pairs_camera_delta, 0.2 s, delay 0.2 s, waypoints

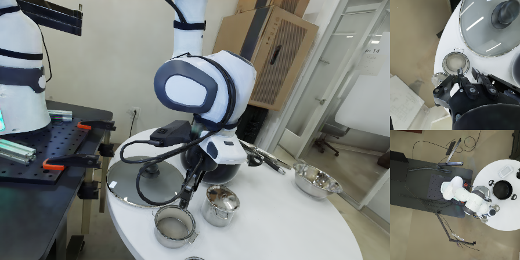R -21 171 471, -30 88 37, 30 -28 91, 33. Camera 411, 28 -89 -37

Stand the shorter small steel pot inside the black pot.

position x=-4 y=-10 z=+7 rotation rx=-0.2 ry=+0.5 rz=-1.2 grip=+1
